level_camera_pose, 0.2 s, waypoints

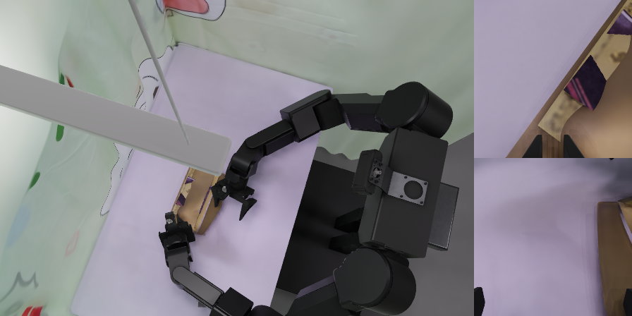R -23 1278 161, -27 57 -78, -84 25 48, 90. L -198 1310 141, -19 63 75, 97 0 24, 13. Camera 1334, 0 97 25, 100 0 0
R494819290473557422416525548090 L451828285481563575597500524013

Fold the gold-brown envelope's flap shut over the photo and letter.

R494819291472557422416525548090 L451829285482564574597499524013
